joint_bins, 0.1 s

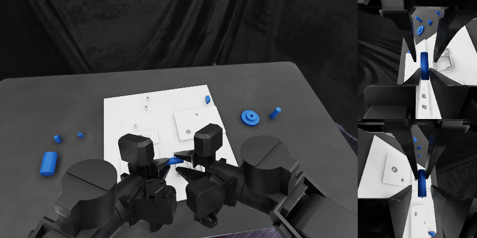R joints 31 71 36 6 -16 -70, 297 -19 150, 57 67 -47, 64 -1 77, 32. L joints -31 72 37 4 15 70, 297 15 152, 57 -66 -48, -64 1 -77, 11. Camera 171 22 537, 51 -12 -85, -18 -98 4

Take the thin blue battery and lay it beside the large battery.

128 126 128 125 128 128 94 128 128 128 128 128 128 13
